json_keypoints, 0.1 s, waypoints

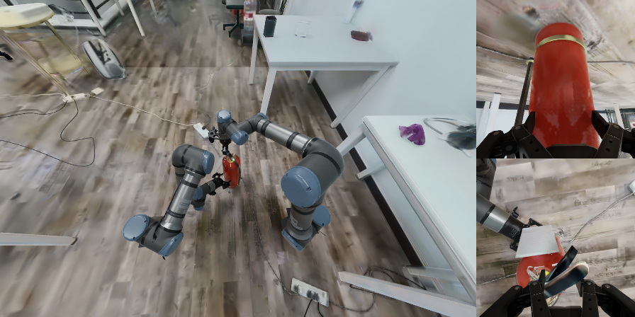R 446 15 469, 0 0 -100, 99 -15 0, 50. L 372 21 193, 57 -65 -50, 75 66 0, 88. Camera -108 -2 1287, 51 -6 -86, -7 -100 3
{"right": {"points": [446.8, 14.4, 588.6, 411.7, 20.2, 468.7, 481.2, 9.4, 468.5]}, "left": {"points": [304.0, 98.8, 253.3, 412.9, 56.3, 192.9, 331.9, -14.5, 192.7]}}

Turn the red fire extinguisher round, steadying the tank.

{"right": {"points": [440.5, 22.3, 590.3, 405.4, 20.4, 470.4, 474.9, 22.8, 470.2]}, "left": {"points": [284.9, 77.5, 255.3, 399.9, 56.7, 195.1, 334.1, -28.4, 194.7]}}
